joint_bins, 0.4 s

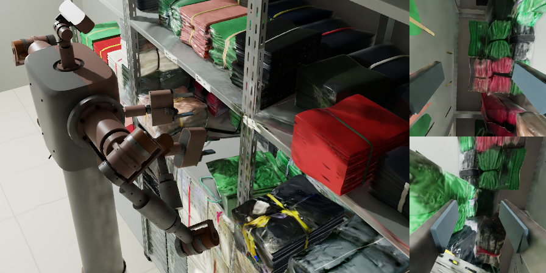R joints 124 -79 -146 -121 -18 85 -39, 443 -112 274, 92 14 -36, 36 4 93, 46. L joints -87 -75 154 -116 76 49 13, 484 122 312, 95 -32 -1, -3 -4 -100, 78. Camera -386 -1361 1378, 44 69 -58, 84 -54 0

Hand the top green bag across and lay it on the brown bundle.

128 128 128 128 128 128 128 149 130 128 132 129 134 122 130 253
